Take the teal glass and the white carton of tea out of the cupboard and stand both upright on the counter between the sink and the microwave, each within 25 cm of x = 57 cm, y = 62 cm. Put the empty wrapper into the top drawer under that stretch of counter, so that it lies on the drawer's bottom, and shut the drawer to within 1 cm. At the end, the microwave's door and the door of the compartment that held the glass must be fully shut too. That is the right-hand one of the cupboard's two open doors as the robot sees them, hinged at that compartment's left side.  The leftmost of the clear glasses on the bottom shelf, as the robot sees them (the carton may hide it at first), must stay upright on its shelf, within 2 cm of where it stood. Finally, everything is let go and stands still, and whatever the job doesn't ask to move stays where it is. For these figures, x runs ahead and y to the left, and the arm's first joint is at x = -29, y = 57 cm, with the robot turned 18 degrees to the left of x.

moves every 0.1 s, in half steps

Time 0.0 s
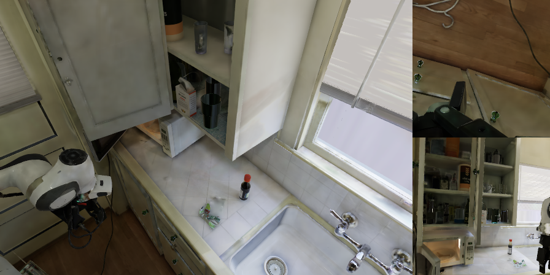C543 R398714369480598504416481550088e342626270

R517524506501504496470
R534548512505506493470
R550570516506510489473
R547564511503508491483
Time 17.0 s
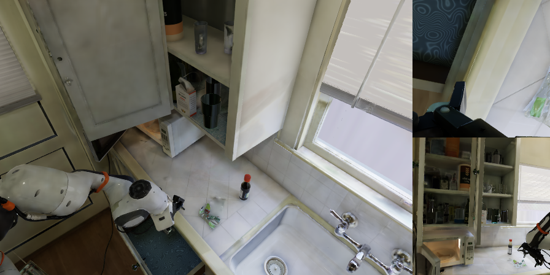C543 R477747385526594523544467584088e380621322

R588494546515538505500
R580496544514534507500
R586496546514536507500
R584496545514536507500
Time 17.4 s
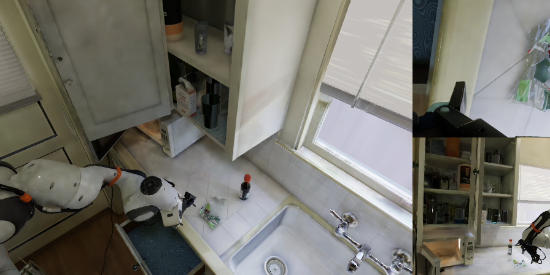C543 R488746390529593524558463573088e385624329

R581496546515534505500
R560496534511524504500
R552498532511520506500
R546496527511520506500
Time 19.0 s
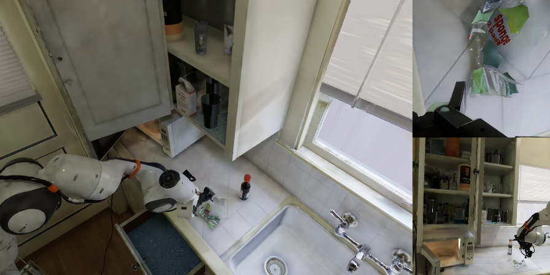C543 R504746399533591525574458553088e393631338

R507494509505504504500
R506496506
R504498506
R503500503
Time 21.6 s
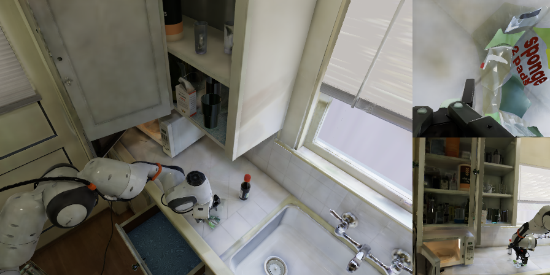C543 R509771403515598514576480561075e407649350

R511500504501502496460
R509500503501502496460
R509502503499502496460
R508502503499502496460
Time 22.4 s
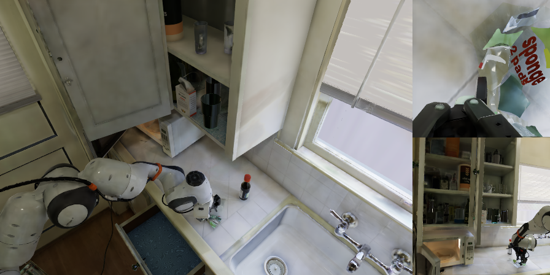C543 R511770404517597515576477561059e407650351

hold
R487472489501500498490
R476442479504500495490
R462412469507500492490
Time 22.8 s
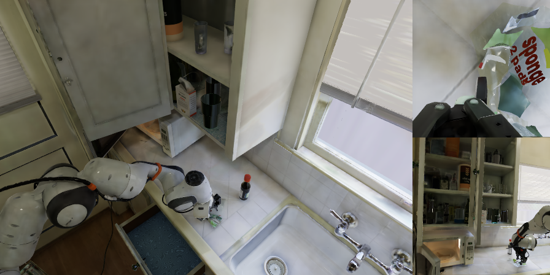C543 R511769405519597515576476560059e407649350

R447390458507500492490
R446408460506498496490
R451438463
R460468471
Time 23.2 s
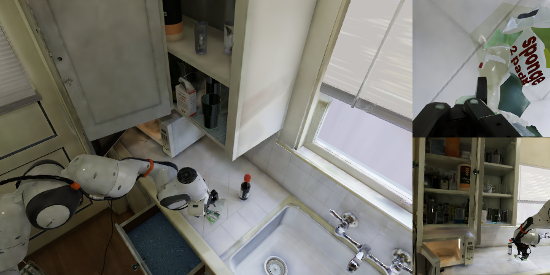C543 R508757402523595520576470558059e401640345

R469488474
R476494479
R479494482
R485490484
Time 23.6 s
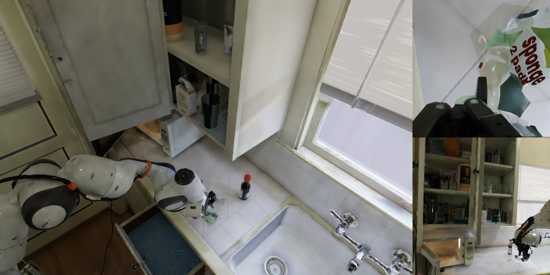C543 R506757400522596519575471559059e400638344

R489488490
R494490494
R499494497
hold
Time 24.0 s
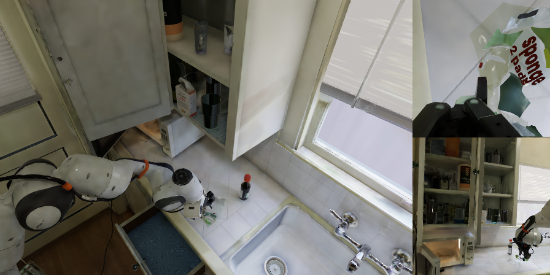C543 R505755399522596519575471560059e398637343

hold
R501504503
R503504503
R504504501
R504504501
R504504501
R504504501
R504504501
R481502487494486498490
R458500474492470497490
R435496462488458498490
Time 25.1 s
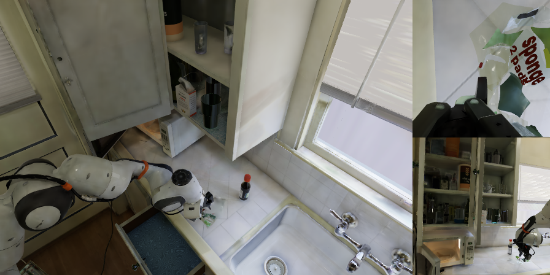C543 R503757397521596517569473567058e398636342

R420488456490452499490
R410480455491450497490
R405476455492448497490
R405476455493448495490
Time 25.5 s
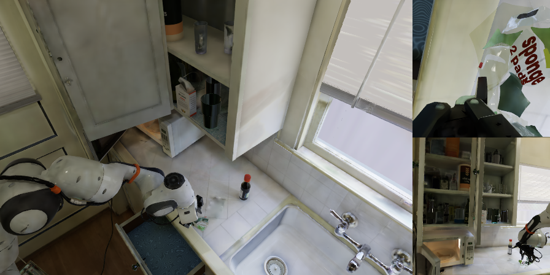C543 R493757391517597515550478584058e394631337

R406478454493446495490
R409478452493446495490
R411478453491446495490
R413478452491448495490
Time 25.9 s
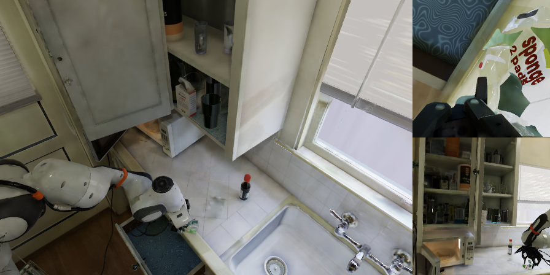C543 R482756385514598513529483594058e389626331

R414480454493448495490
R416486457494448494490
R417490458494446494490
R423500460494446494490
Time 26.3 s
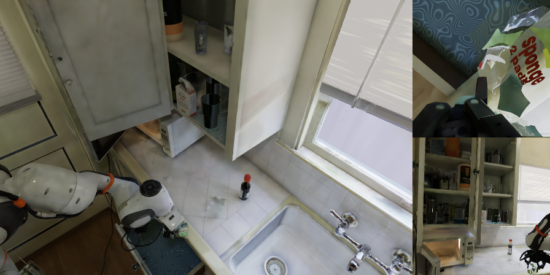C543 R470756378512599511500489599058e383622324

R428508464494446494490
R436524471494446492490
R443536475494446492490
R453556483497448490490
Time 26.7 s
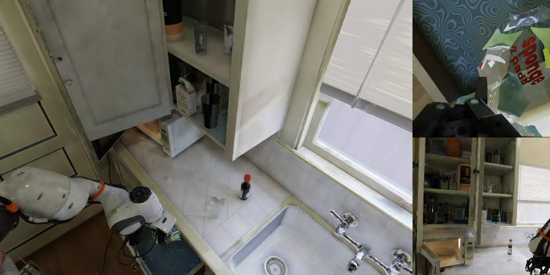C543 R462760374511599509476493597058e380621322

R463570491497448490490
R478560496498462493490
R487570502498466493490
R495578507498466493490
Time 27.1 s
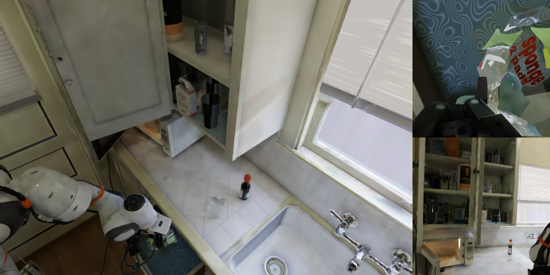C543 R456771373512599509452497588058e384623326

R498576506500468494490
R500586506500472494490
R502592505500476494490
R504596506499478496490
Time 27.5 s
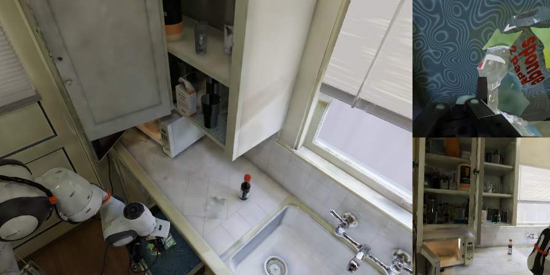C543 R454782373512599510441499581058e390627332

R507574509501486496490
R515576512503492497490
R519580513
R519588513
